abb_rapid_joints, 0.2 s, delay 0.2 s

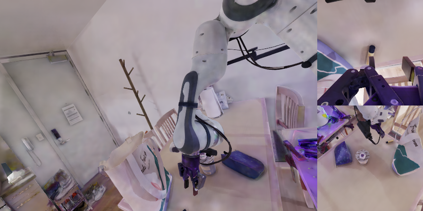R joints -15 26 33 -139 44 179 -96, 516 162 108, 23 31 -92, -90 43 -8, 47. Camera 224 536 613, 57 -79 -23, -79 -47 -39
MoveAbsJ [-14.9,25.9,32.9,-138.8,44.4,178.7,-95.9], vmax, fine, tool0;
g_MoveTo 47.2;

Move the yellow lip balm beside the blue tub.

MoveAbsJ [-18.1,39.3,38.2,-129.6,47.3,185.8,-94.7], vmax, fine, tool0;
g_MoveTo 47.5;
